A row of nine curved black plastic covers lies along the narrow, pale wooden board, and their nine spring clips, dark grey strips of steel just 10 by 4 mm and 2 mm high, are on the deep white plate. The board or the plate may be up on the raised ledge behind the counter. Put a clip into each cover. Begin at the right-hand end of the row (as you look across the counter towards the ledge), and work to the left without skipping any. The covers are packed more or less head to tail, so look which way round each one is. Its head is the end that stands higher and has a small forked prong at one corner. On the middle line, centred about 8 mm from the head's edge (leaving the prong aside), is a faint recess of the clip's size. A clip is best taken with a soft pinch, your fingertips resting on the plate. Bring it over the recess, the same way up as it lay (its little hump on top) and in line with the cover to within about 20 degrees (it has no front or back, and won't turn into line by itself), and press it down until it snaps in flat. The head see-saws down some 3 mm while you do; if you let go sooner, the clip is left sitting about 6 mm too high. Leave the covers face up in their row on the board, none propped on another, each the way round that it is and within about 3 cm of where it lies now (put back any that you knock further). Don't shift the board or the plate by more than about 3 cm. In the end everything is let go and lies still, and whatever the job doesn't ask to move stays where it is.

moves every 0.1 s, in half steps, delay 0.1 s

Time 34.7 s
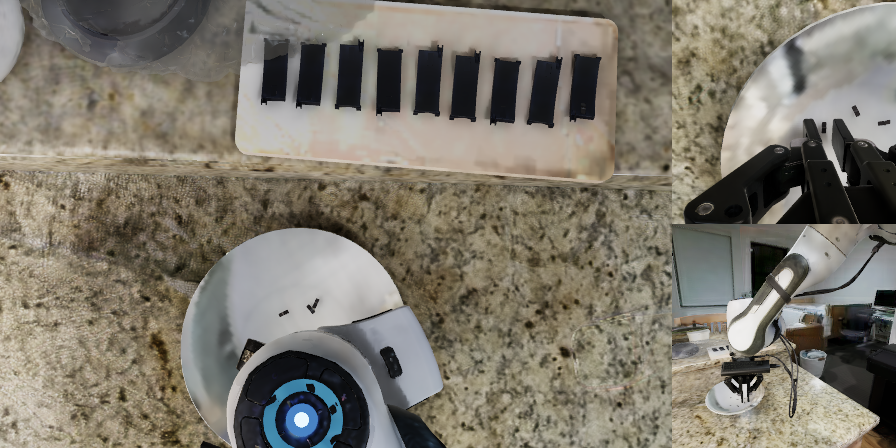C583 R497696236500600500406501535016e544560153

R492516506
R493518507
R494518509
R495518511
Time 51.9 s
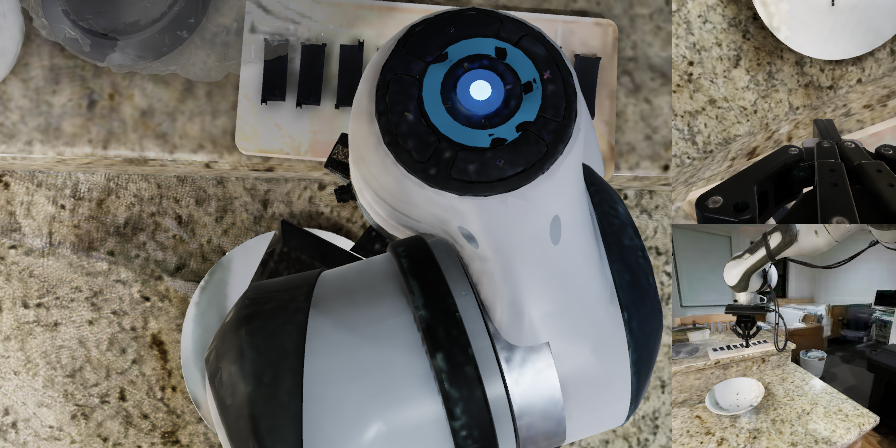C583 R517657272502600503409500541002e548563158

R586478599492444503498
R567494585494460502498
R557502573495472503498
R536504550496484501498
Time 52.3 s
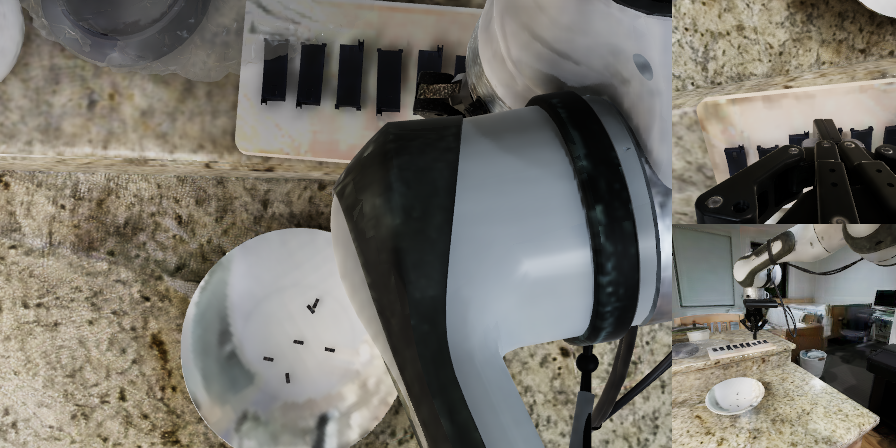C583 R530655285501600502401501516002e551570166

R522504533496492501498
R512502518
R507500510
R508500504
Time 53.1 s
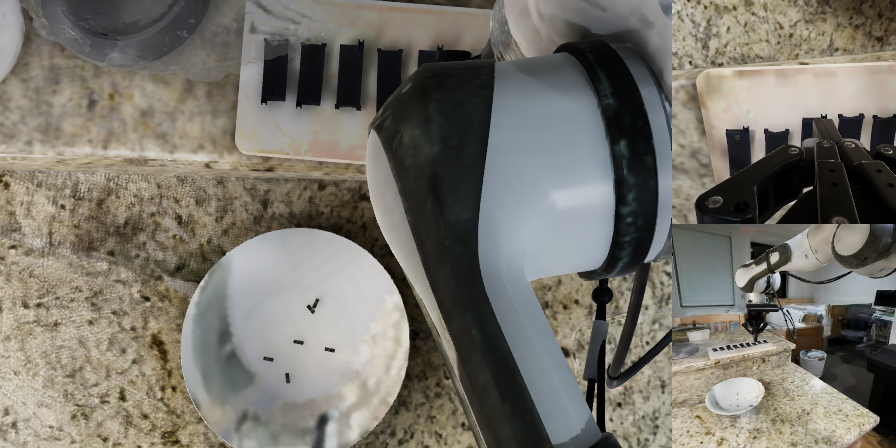C583 R533661290500600500401500510002e552576172

R509498506
R509496506
R509496506
R509494506
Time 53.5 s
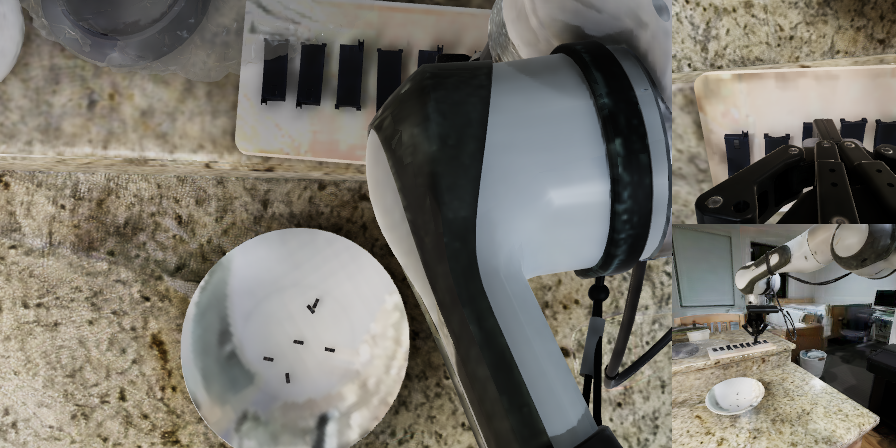C583 R533662290500600499401500510002e552576172

R509492506
R509490506
R510490508
R510490508
R510490508
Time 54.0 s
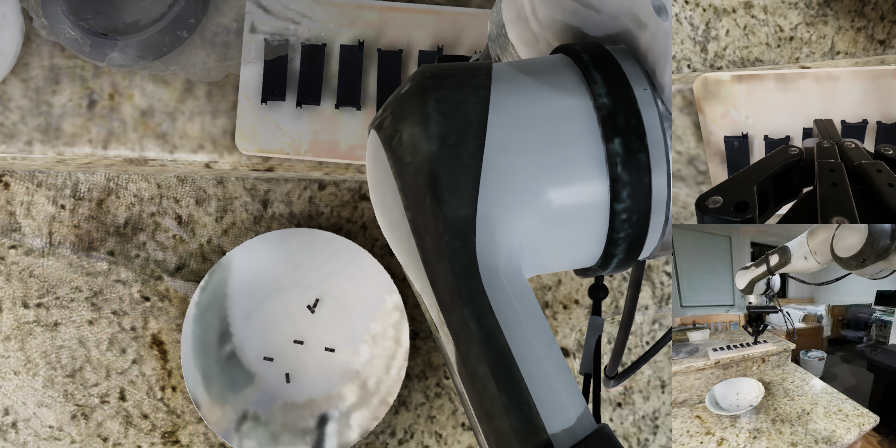C583 R533663290500600499401500510002e552577173

R506492506
R504494502
hold
hold
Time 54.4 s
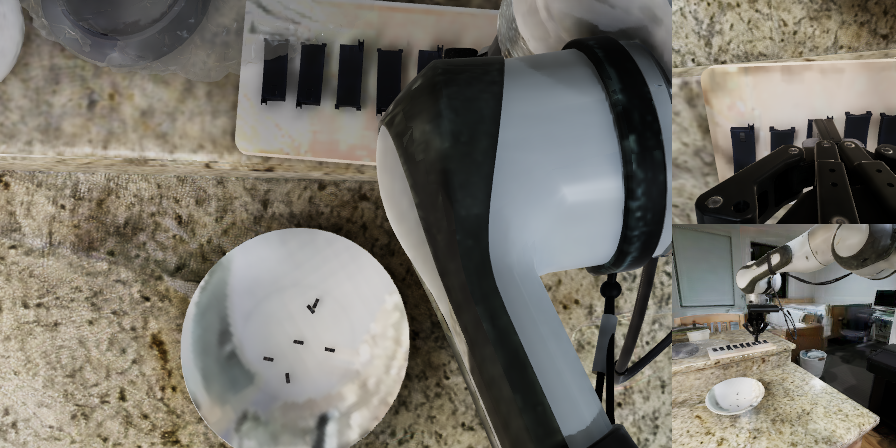C583 R534661291500600500401500510002e553577173

hold
hold
hold
hold
hold
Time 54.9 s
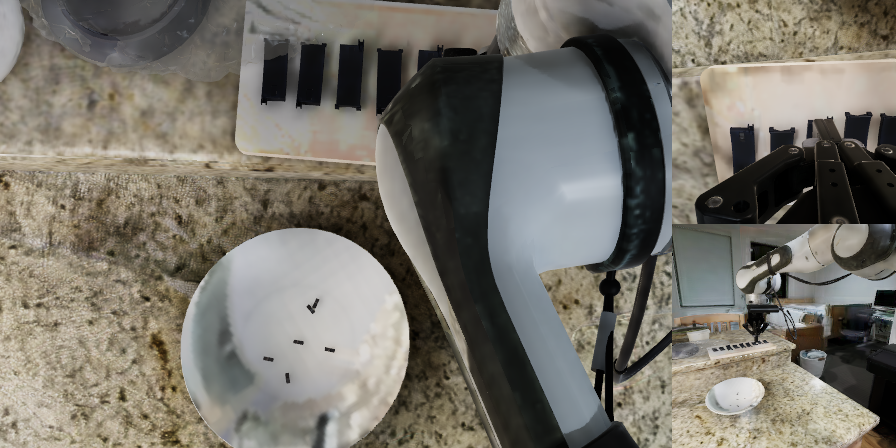C583 R534661291500600500400500510002e553577173

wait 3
R499504503
R500510507
R500510507
R499508506
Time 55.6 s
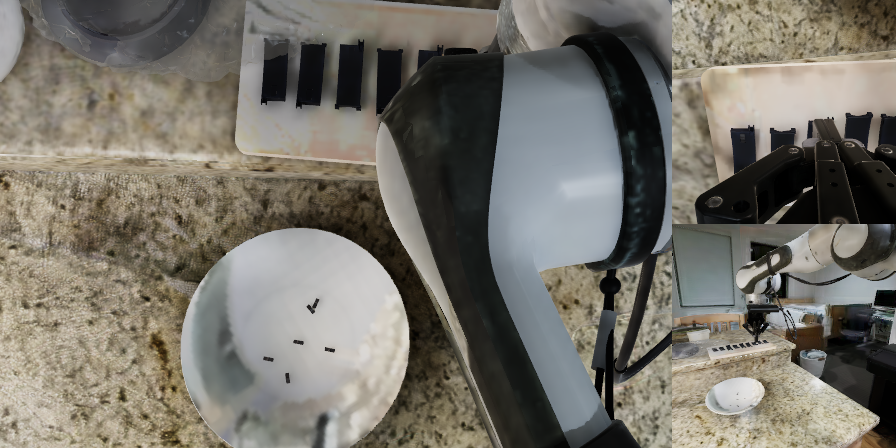C583 R534662291500600500401500510002e553577173

R501504504
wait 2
R499504503
R498510501
R498514501
R498516501
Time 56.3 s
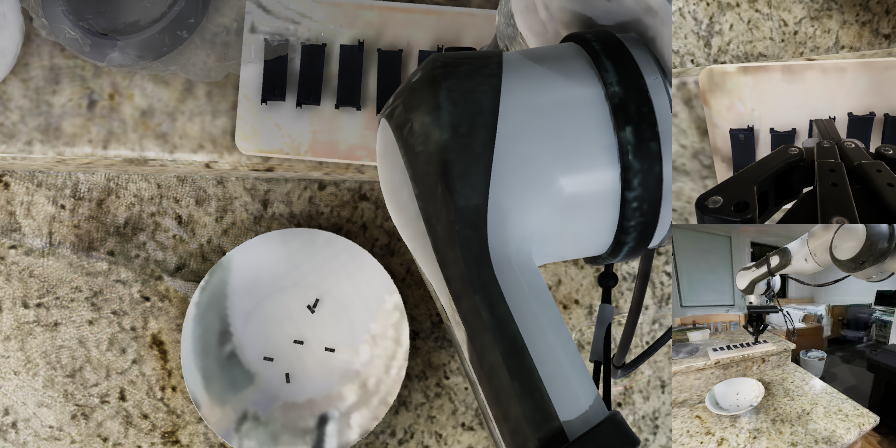C583 R535663291500600499401500510002e553578174

R499516503
R499514503
R499514503
R499514503
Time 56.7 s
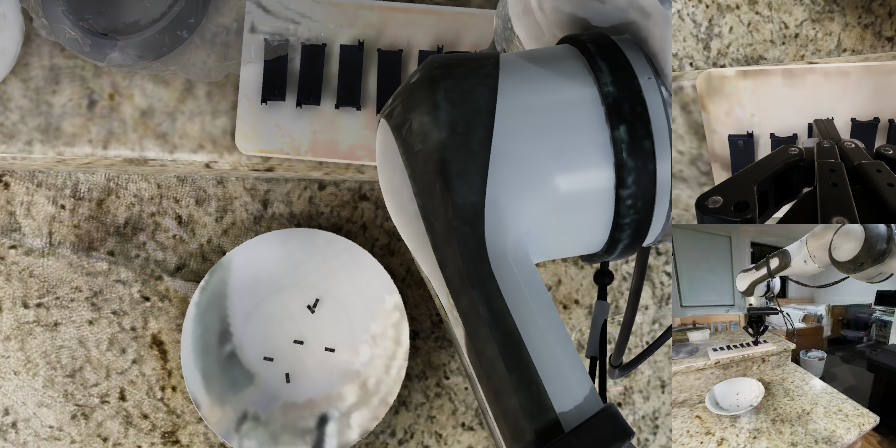C583 R535665291500600498401500510002e553579174

R498514501
R498516501
R500516500
R500516500
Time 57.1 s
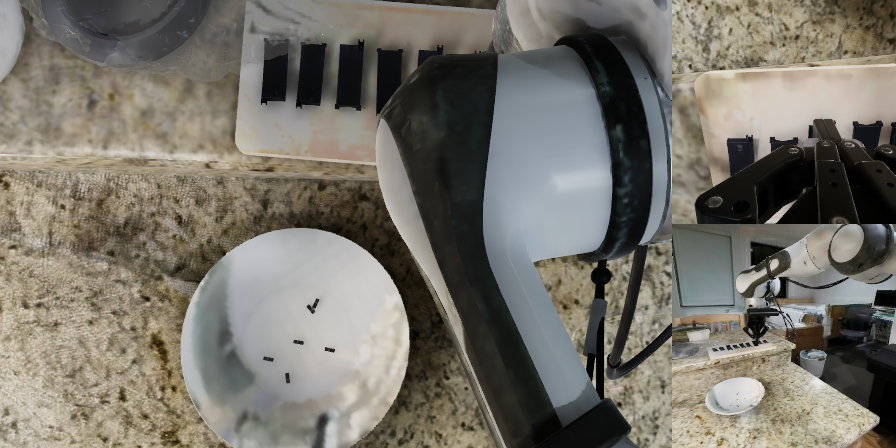C583 R535666290500600498401501510002e553579175

R499520498
R499522496
R499522496
R499522496
R500500500500500500498
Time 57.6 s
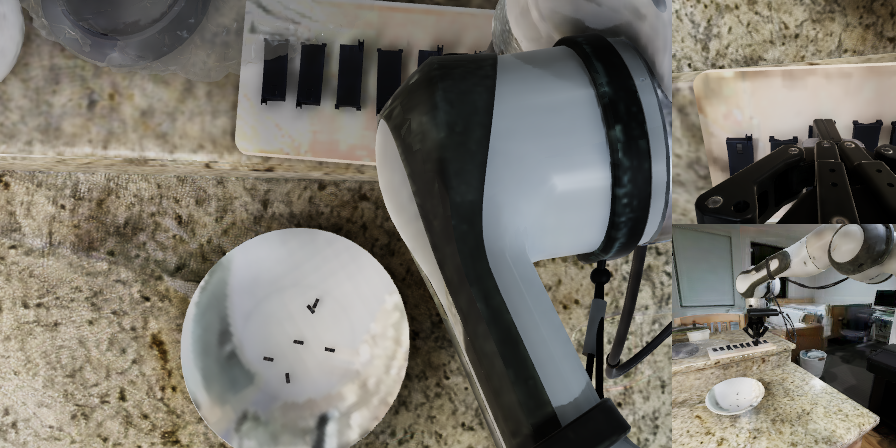C583 R535666291500600498401500510002e553579175

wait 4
R500498500
R500496500
R500494500500500500514
R500494500500500500506
R497476495500498500513
R493456490500496500500
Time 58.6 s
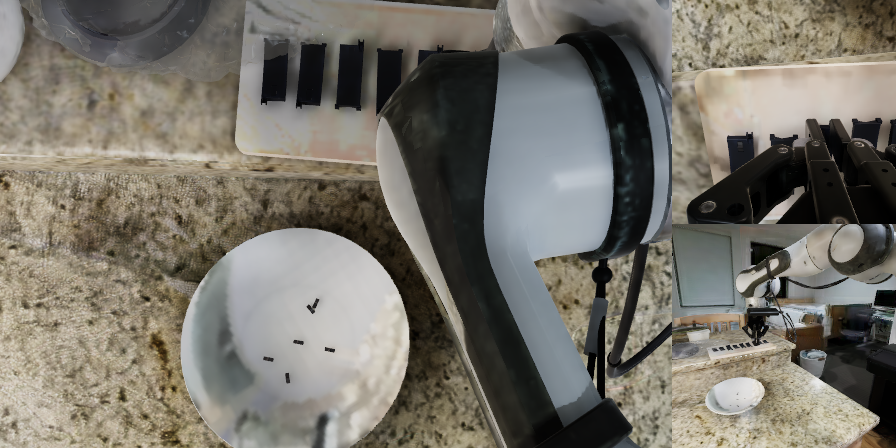C583 R535665291500600498401500511011e553579174

R469442458500474500507
R444432424500452500500
R418458379500422500500
R404488340502402499500
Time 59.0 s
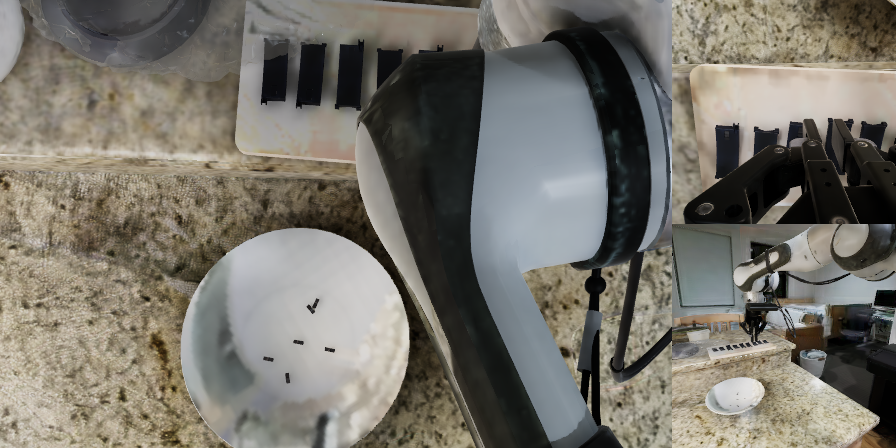C583 R531660289499600498400499502016e553577173

R402532320502386499500
R406564312506376498500
R422592321506372498500
R436608334507372500500
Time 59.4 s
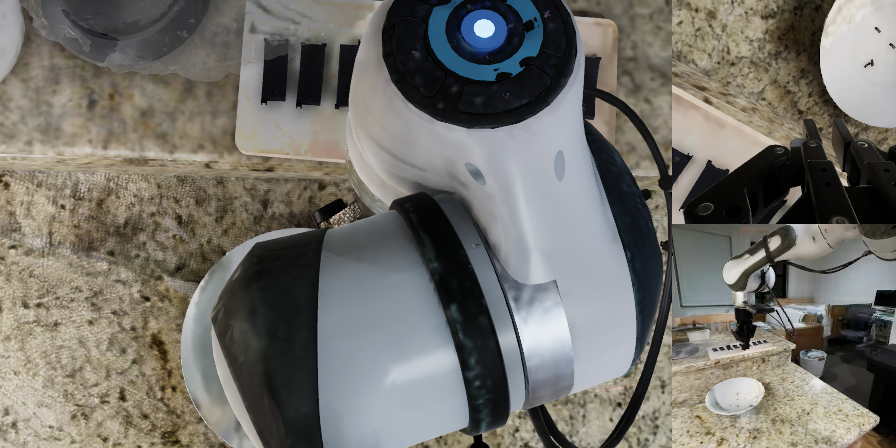C583 R513660270499600496412497452016e550566162

R455616362507382500500
R467618387508390502500
R485606421508416502500
R497594446508436502500
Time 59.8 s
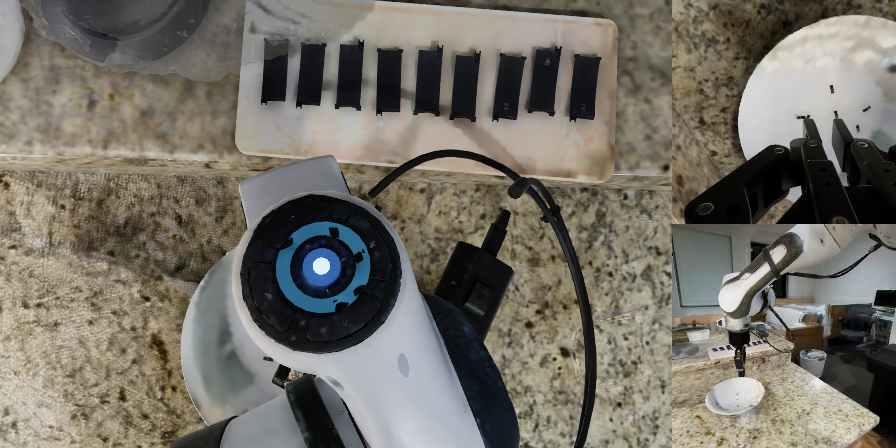C583 R500679248501600496461497408016e548561155

R506566469508462502500
R506548484507478503500
R504532492507488503500
R505526497507492503500
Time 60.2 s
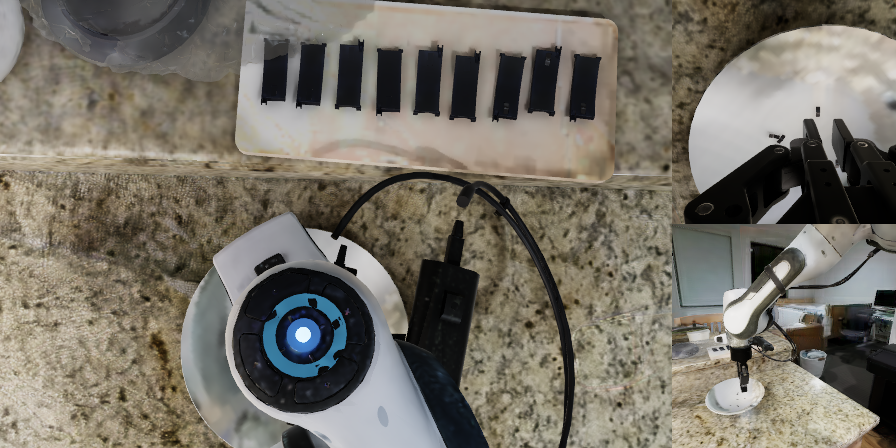C583 R499690243502600497479497402016e548562156

R505522497507494503500
R505522497505496504500
R505522497505496504500
R508522497507496503500
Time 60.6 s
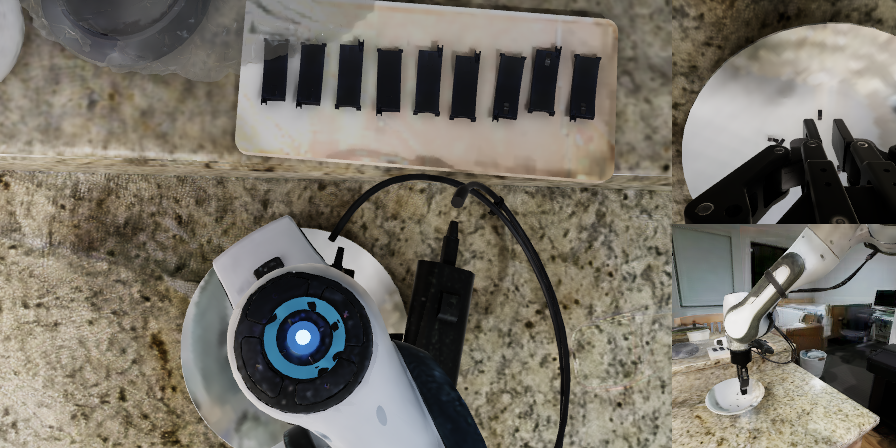C583 R499692243501600497480498402016e548563158

R508520497507496503500
R508518497506496501500
R508516497506498501500
R508514497506498501500
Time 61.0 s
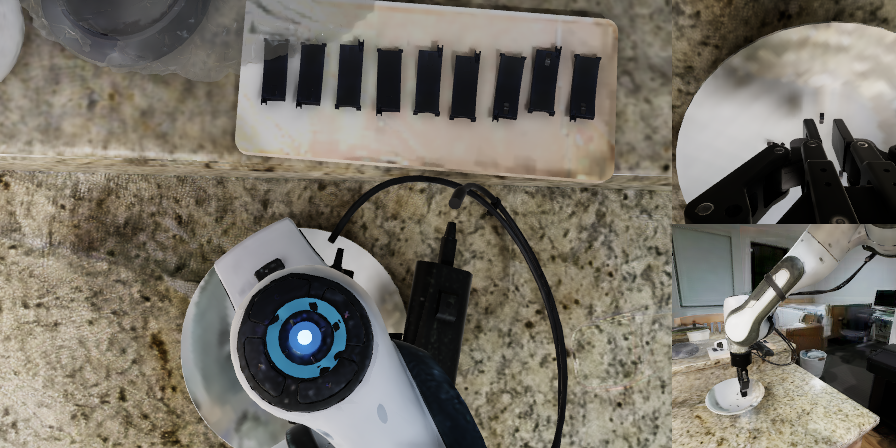C583 R499694243501600497481497402016e548564159

R506512498507498503500
R506510498507498503500
R506508498507498503500
R507506496506498501500
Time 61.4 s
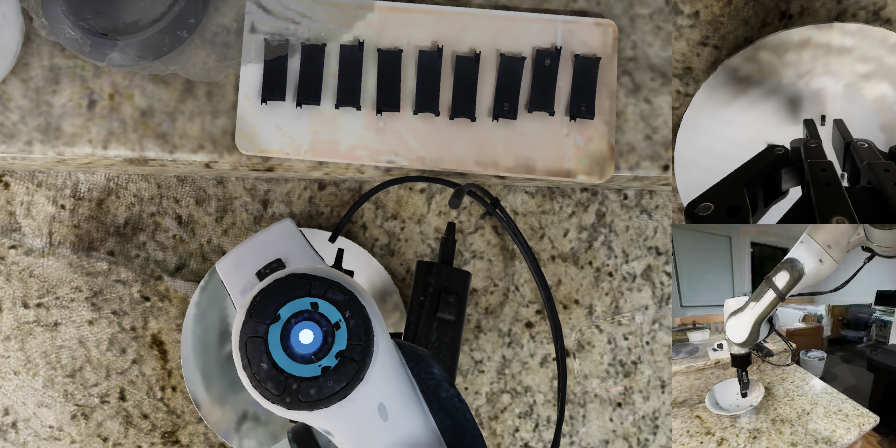C583 R499695243501600497481497402016e548564159

R507506496506498501500
R507504496
R507500496
R505496497
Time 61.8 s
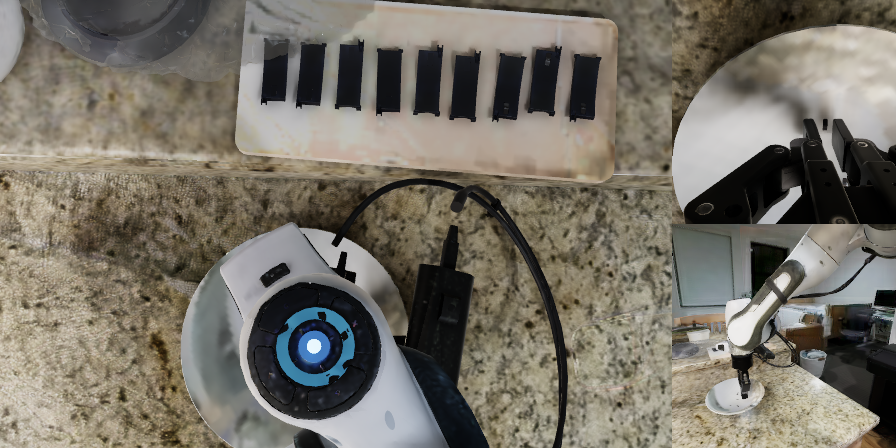C583 R499697243500600499481499402016e548564159

R503492498
R501490497
R501492497
R501496497
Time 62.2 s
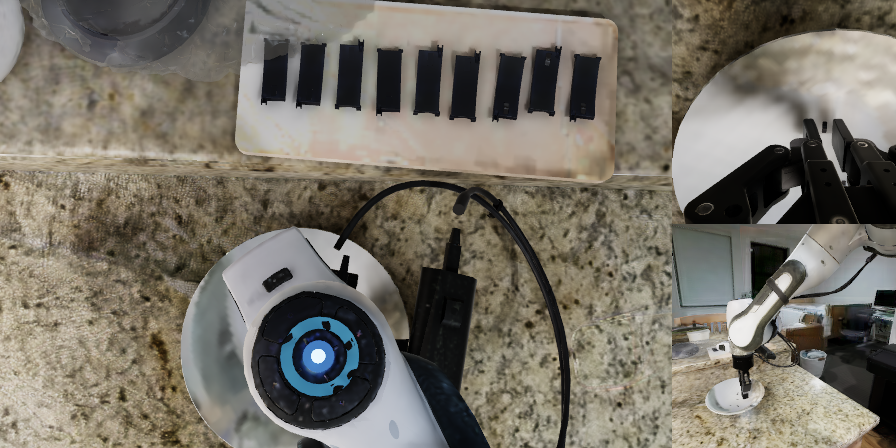C583 R500696243501600500482500402016e548564159

hold
hold
hold
hold
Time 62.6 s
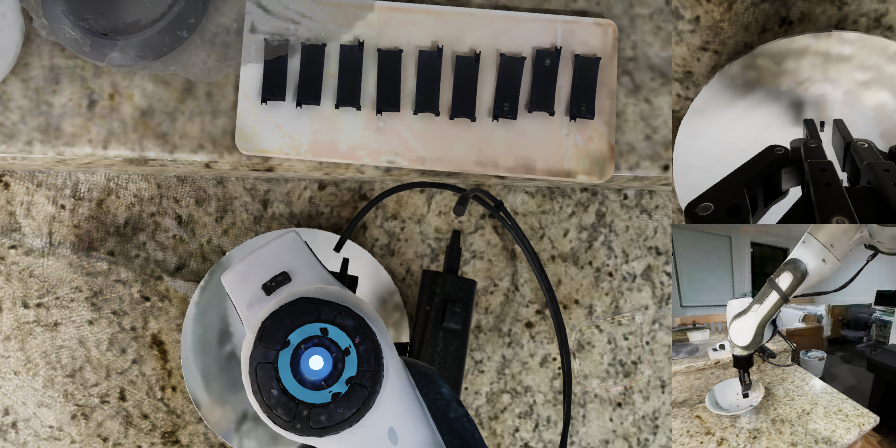C583 R500696243501600500482500402016e548563158

hold
R498508501498502501500
R499514503498504501500
R499518503
R498522501
R496524501
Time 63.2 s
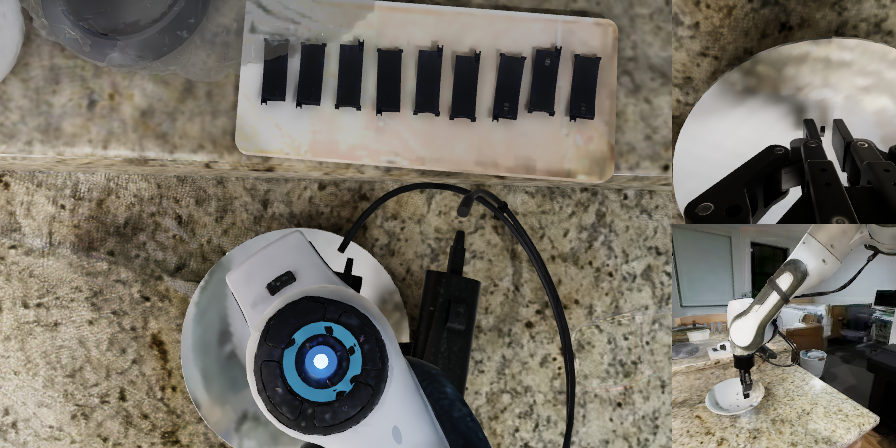C583 R501696242501600500482500402016e548563158

R494524502
R492524503
R492518506
R500500500500500500500
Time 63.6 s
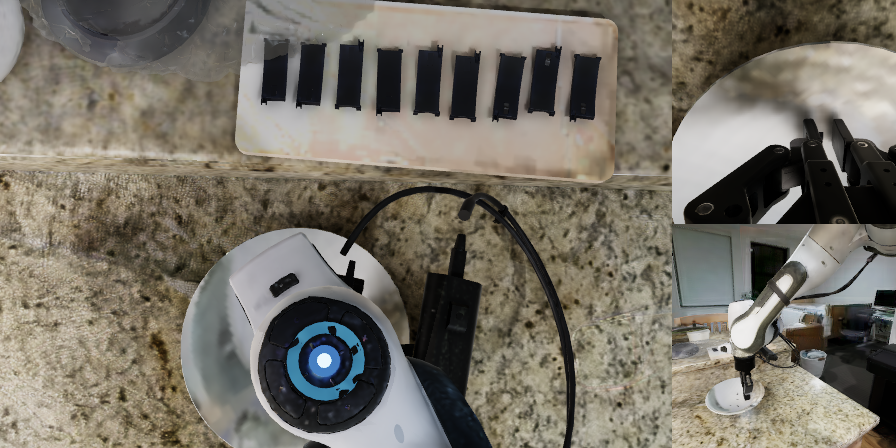C583 R501698242501600499482499402016e548563159

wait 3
R500500500500500500485
R500502500500500500485
R500502500500500500487
hold
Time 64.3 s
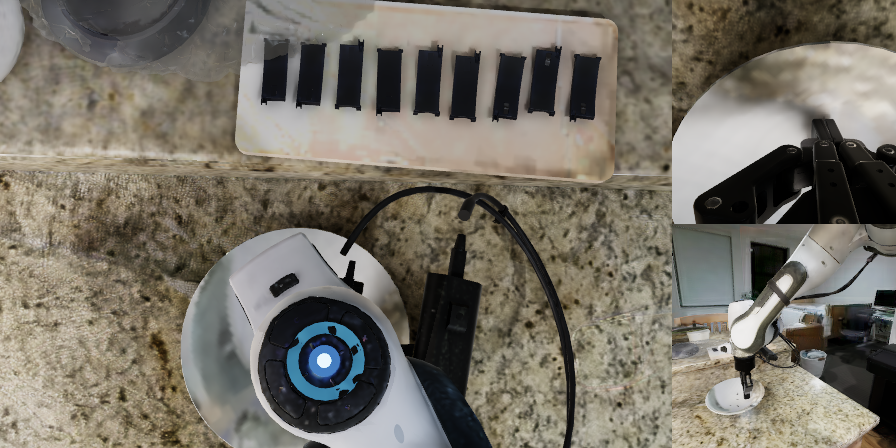C583 R501698242501600499482499402004e548563159

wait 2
R501484502
R501466502500502500498
R505426511500518500498
R509390520500534500498
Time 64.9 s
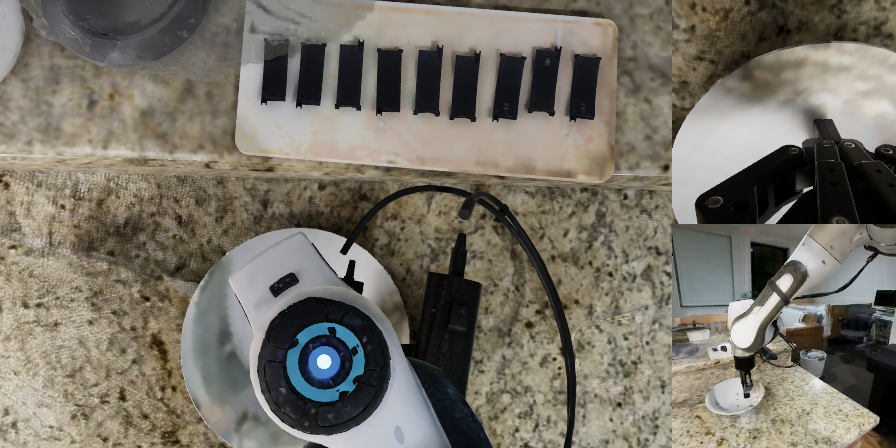C583 R501696242501600500481500402002e548563157

R521358541498560501498
R528340563497578502498
R542344595497594502498
R551358618495606503498
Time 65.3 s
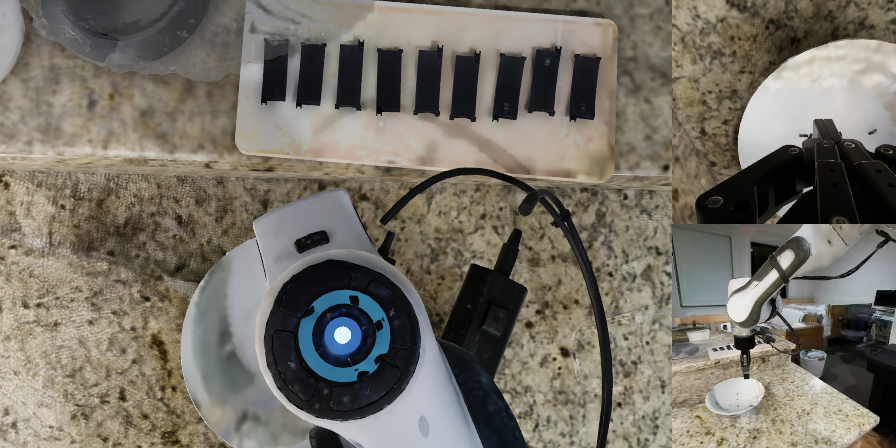C583 R504681248502600502461502408002e549559152

R555386639494612506498
R556412653493616507498
R548442661493612507498
R542466665493610507498
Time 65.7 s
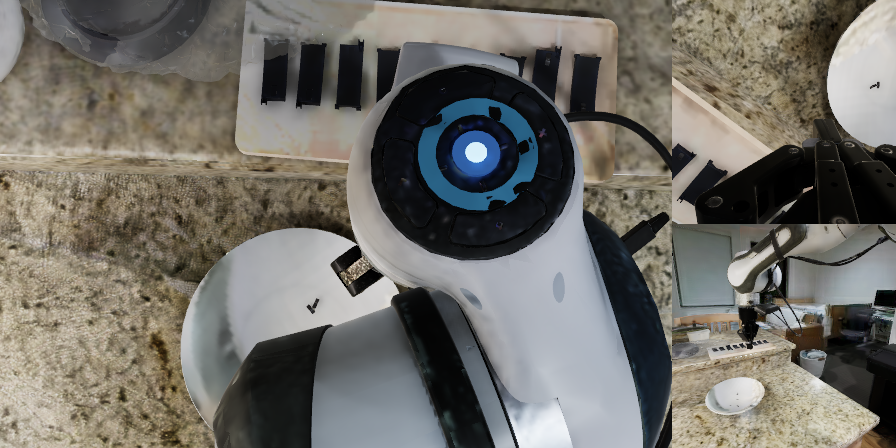C583 R517657268503600503415504447002e550561155

R531488656493598507498
R524502646493588507498
R513514622493564507498
R507522604494544506498
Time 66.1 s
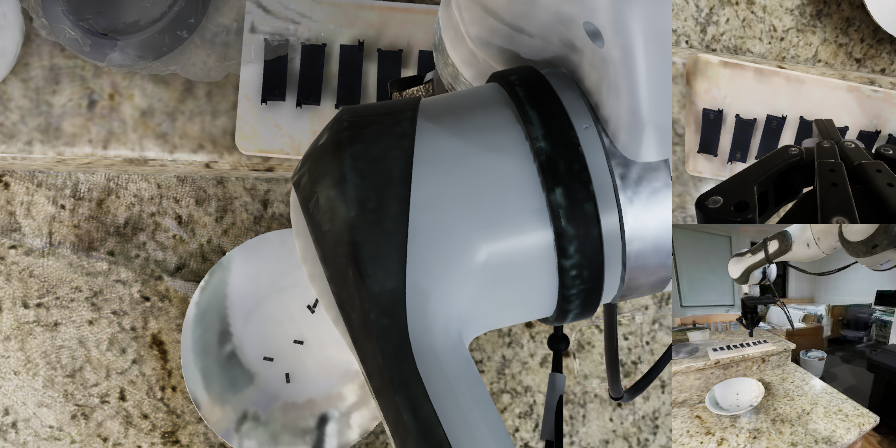C583 R526652286503600502401503488002e550572168

R496526573494526506498
R489526548494516506498
R484524526494510506498
R483520514496506505498
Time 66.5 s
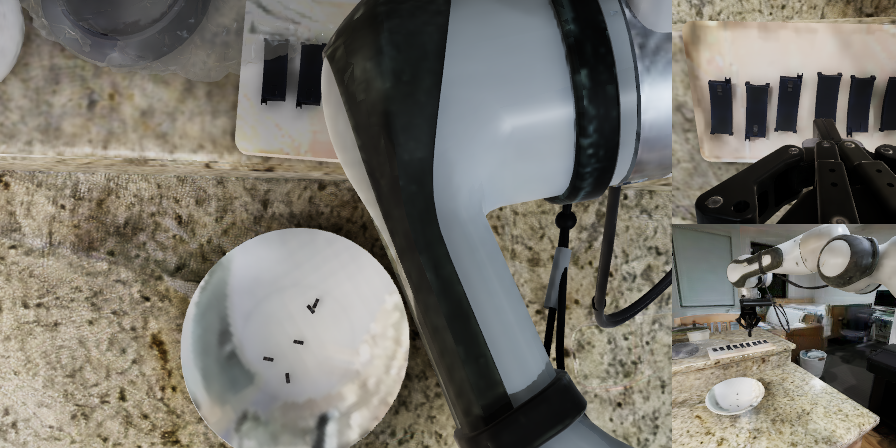C583 R529655298502600501400502505002e549586179

R483518504496506505498
R484518501496506505498
R486518500496504505498
R487520502496504505498
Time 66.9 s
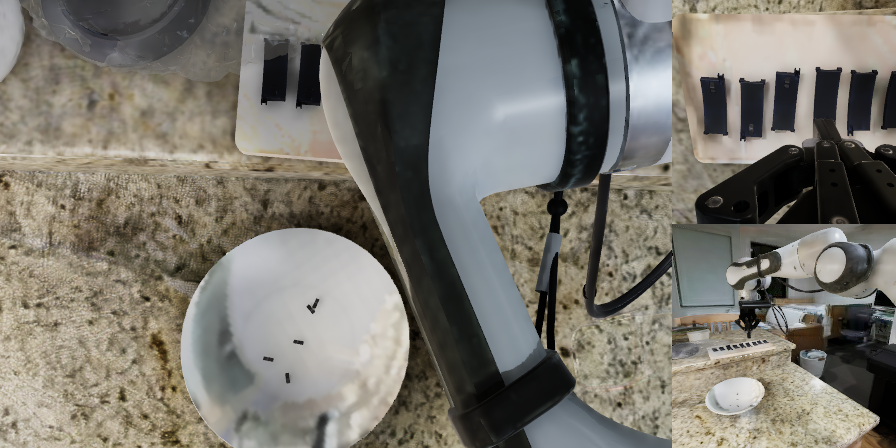C583 R529658300502600501400502506002e549589181

R487520502496504505498
R487520502498504504498
R487518502498504504498
R487516502498504504498
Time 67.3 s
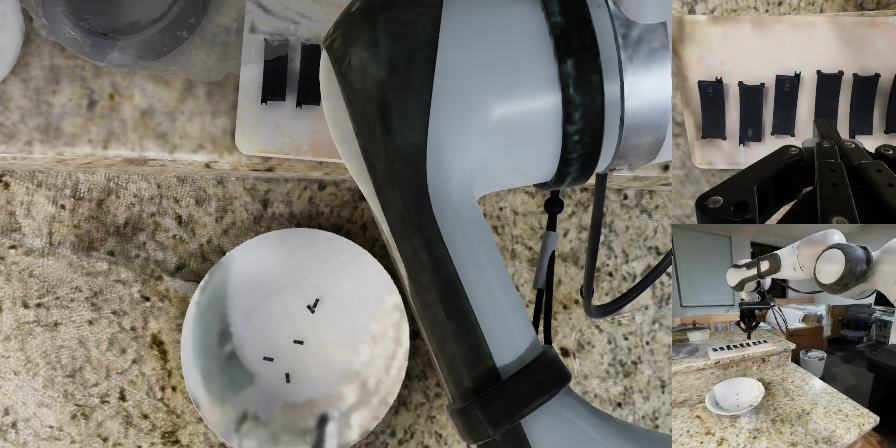C583 R529660299502600500400502506002e549590181

R488514503498504504498
R488514503499504506498
R488512503499504506498
R488510503499504506498
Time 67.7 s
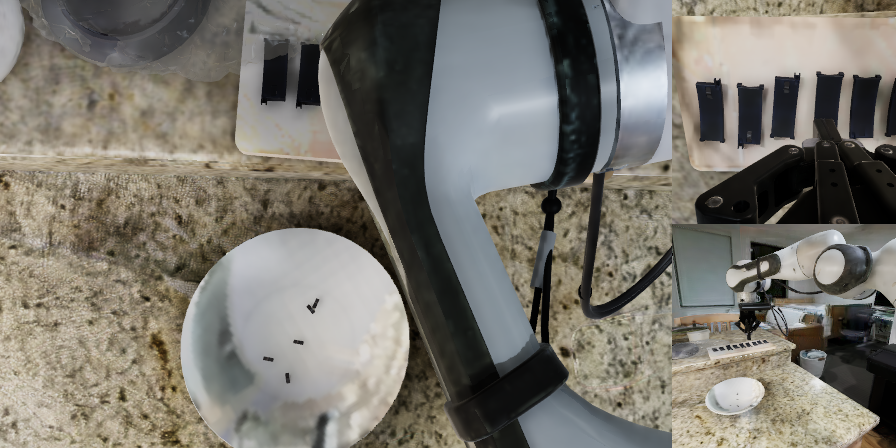C583 R528660299502600500400502506002e549590181

R488510503499504506498
R491510504
R492506506
R494502506
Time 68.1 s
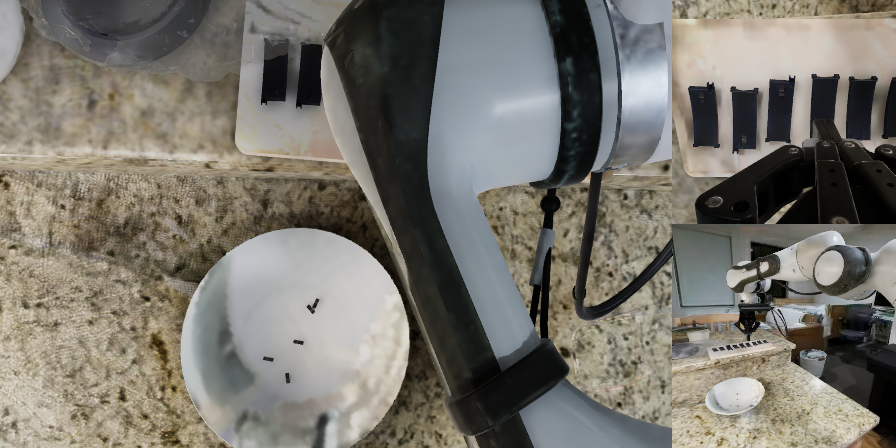C583 R528661299500600499400500507002e549590181

R496498505
R499498503
hold
hold
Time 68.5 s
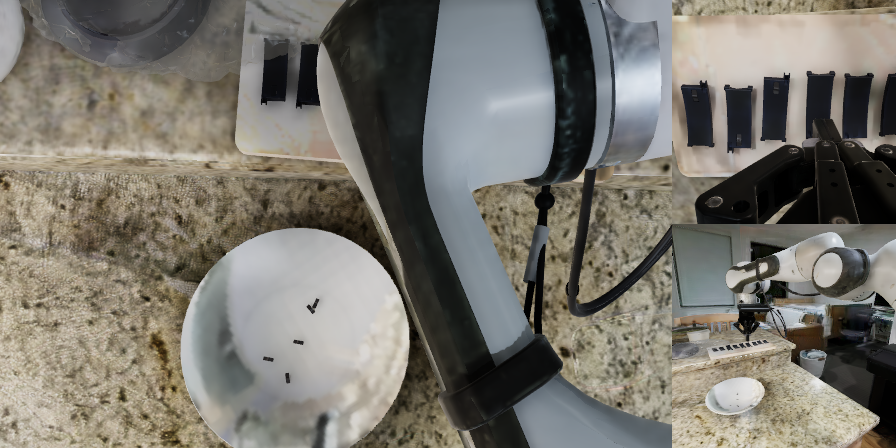C583 R527662300500600499400500507002e548591182

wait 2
R500504500
R500508500
R500508500
R500506500
hold
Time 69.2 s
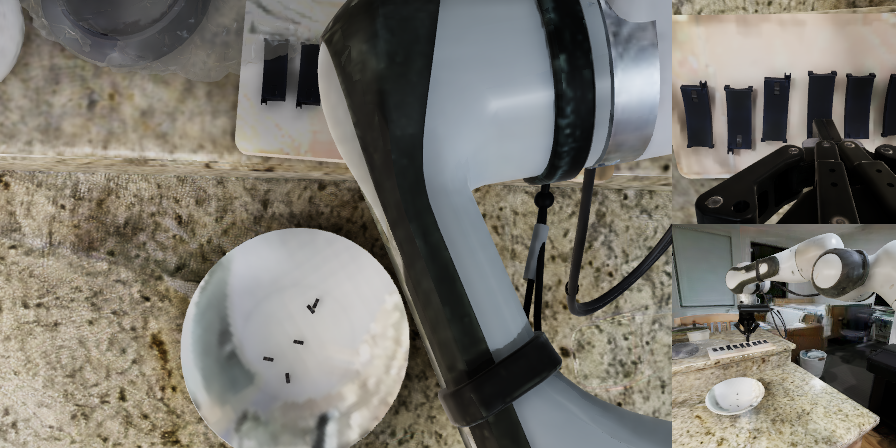C583 R527662300500600499400500508002e548592182

hold
hold
R500504500
R500510500
R500514500
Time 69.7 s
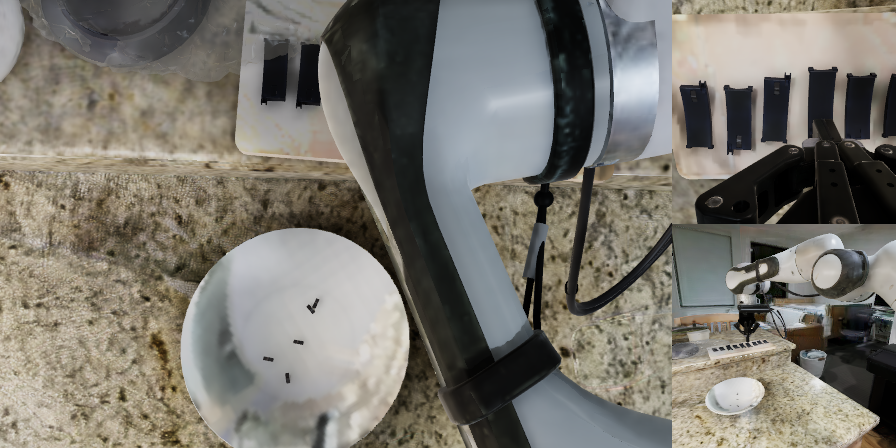C583 R527663300500600499400500508002e548592182

R500516500
R500516500
R502514499
R501514497
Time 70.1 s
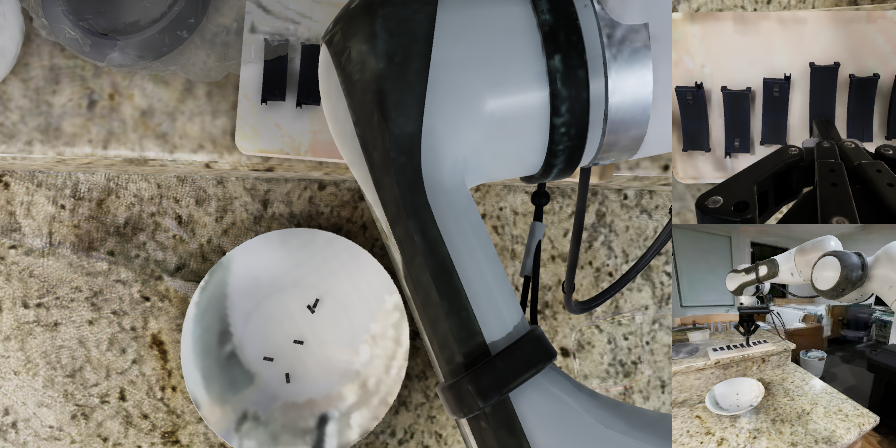C583 R527665300499600499400500508002e548593182

R501514494
R502514492
R503514491
R502516489
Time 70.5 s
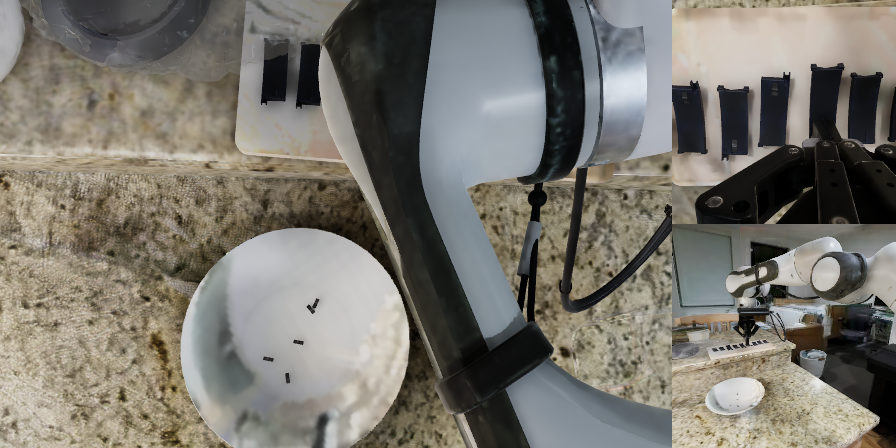C583 R527666301499600500400499508002e548593183

R503516486
R503520483
R504522481
R500500500500500500498
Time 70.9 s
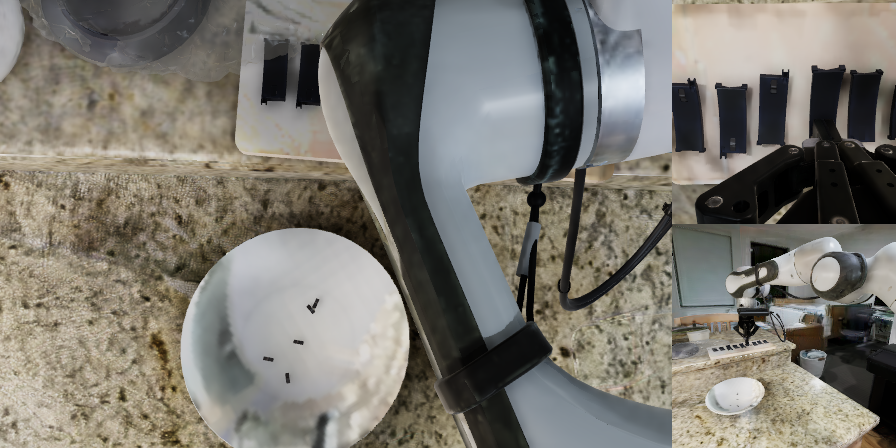C583 R527666301499600500400499508002e548593183

hold
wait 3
R499492498499498498498
R501482497496494498498
R501476497496494498498
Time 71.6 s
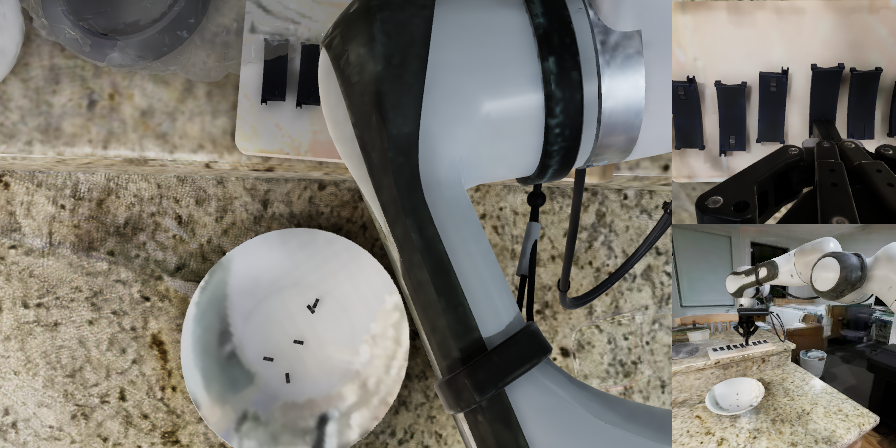C583 R526666302499600501400499508002e548593183

R502472496496494498498
R503476498498496497498
R505480497
R506490491
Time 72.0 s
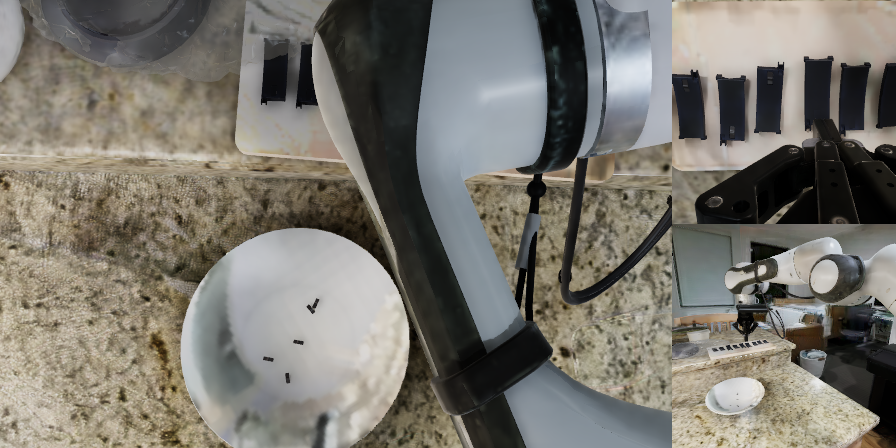C583 R526662302499600500400499507002e548594183

R505496487
R505502482496496498498
R505504479496496498498
R507504478496496498498
R505502479
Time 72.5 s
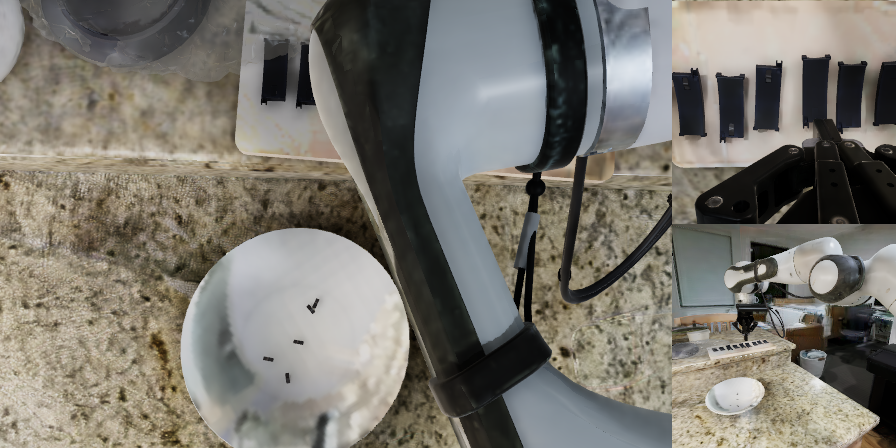C583 R526661302499600501400499507002e547594183

R507500481
R505498482
R505496482
R506496484
R506498484
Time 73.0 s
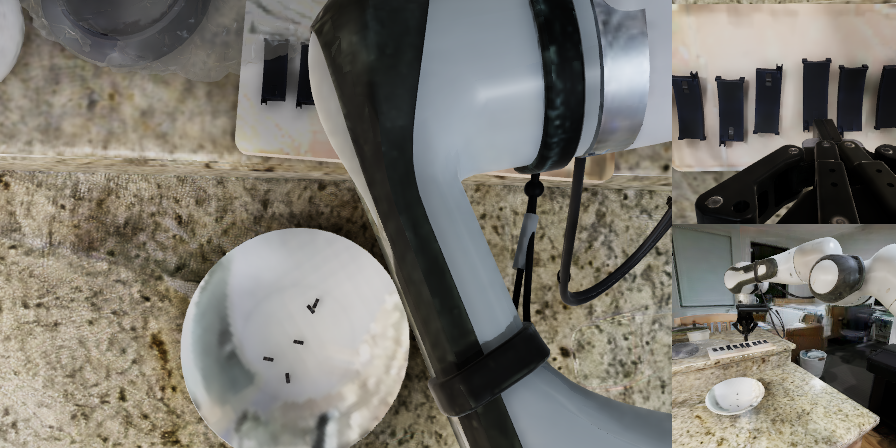C583 R525662302499600500400499507002e547594183

R506502484
R505506487
R506510491
R505510497
